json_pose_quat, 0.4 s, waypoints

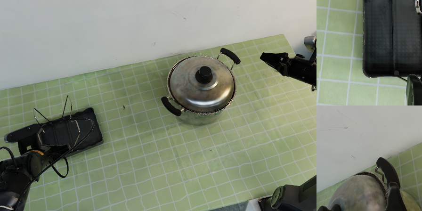R 412 -397 192, 80 49 -34, 8 -65 -75, 41. L 302 306 113, 45 3 -89, 14 -99 4, 3. Camera 22 52 831, 44 -11 -89, -24 -97 0
{"right": {"position": [0.412, -0.397, 0.192], "rotation": [0.386, -0.805, 0.156, -0.422], "gripper": 0.041}, "left": {"position": [0.302, 0.306, 0.113], "rotation": [0.003, 0.970, 0.074, 0.231], "gripper": 0.003}}

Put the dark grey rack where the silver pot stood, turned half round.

{"right": {"rotation": [0.387, -0.805, 0.156, -0.422], "gripper": 0.042}, "left": {"position": [0.300, 0.307, 0.111], "rotation": [0.003, 0.971, 0.075, 0.229], "gripper": 0.000}}
